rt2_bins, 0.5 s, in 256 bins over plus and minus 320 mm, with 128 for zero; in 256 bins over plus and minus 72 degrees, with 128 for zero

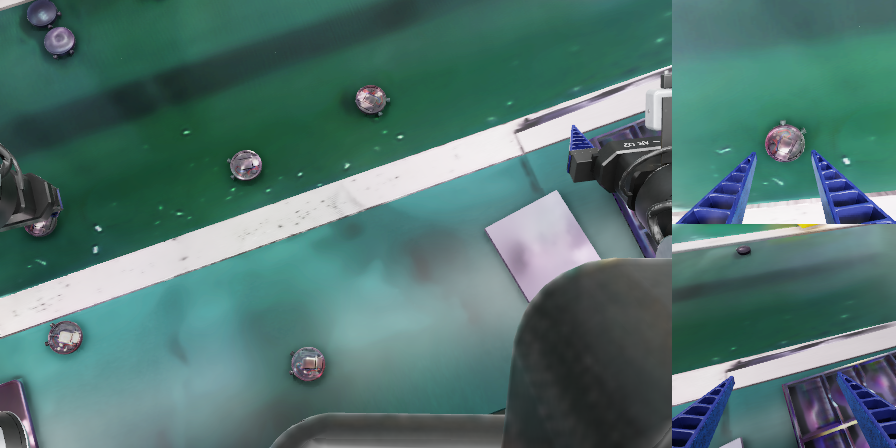R 434 -232 95, 79 9 -60, 12 -99 1, 103. L 336 504 28, 17 4 -98, 26 -97 0, 54. Camera 95 114 950, 24 0 -97, 0 -100 0

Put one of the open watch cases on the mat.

0 128 128 128 128 128 128 0 128 128 122 128 128 128 178
